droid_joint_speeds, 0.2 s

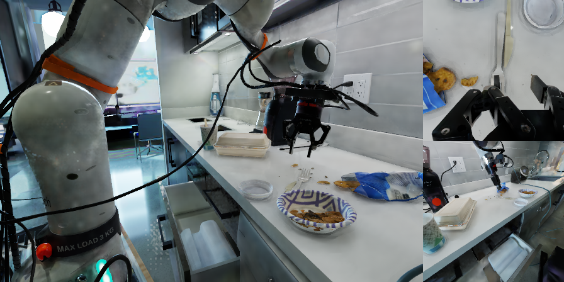R joints -6 30 2 -90 -8 97 -25, 575 -73 84, -39 -9 -92, -38 92 7, 45. Camera -13 -449 290, 55 80 -24, 82 -58 -4

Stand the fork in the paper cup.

[0.02, 0.12, -0.02, 0.09, -0.04, -0.05, 0.08, 0.46]
